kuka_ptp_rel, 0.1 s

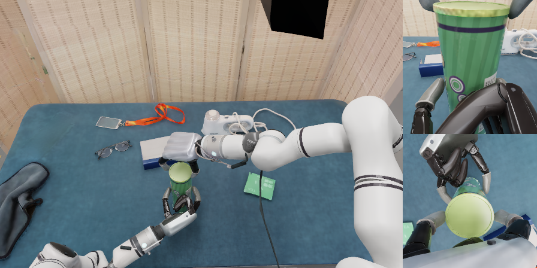R joints 84 -69 16 -89 -70 12 -11, 407 50 203, 0 0 -100, 36 93 0, 65, tips 13 84 133, 5 137 157, -7 76 90, -25 81 80, -43 81 72. L joints -37 -121 0 -36 116 80 104, 395 51 112, 99 -1 -16, -1 -100 2, 65, tips 15 81 134, 32 134 151, 30 76 89, 42 82 72, 60 82 66. Camera -81 24 937, 65 -4 -76, -4 -100 2

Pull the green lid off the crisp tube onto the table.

R: PTP_REL {A1 0.07, A2 0.31, A3 0.17, A4 -0.16, A5 0.00, A6 -0.15, A7 0.11}
R: GRIP(21.1)
L: PTP_REL {A1 0.04, A2 -0.31, A3 0.04, A4 0.62, A5 0.01, A6 0.14, A7 -0.25}
L: GRIP(20.6)
